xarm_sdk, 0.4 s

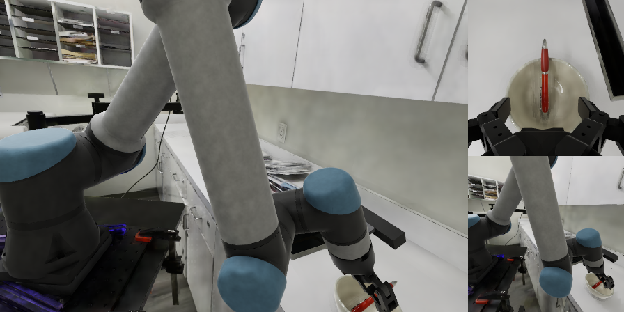R 630 -1 97, 48 17 -86, 33 -94 0, 85. Camera 338 -369 490, 1 95 -32, 100 1 7
arm.set_servo_cartesian([630.5, -1.4, 96.8, -179.8, -30.9, 19.0])
arm.set_gripper_position(850)

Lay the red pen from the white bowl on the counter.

arm.set_servo_cartesian([643.0, 2.1, 84.7, -180.3, -30.6, 19.1])
arm.set_gripper_position(450)
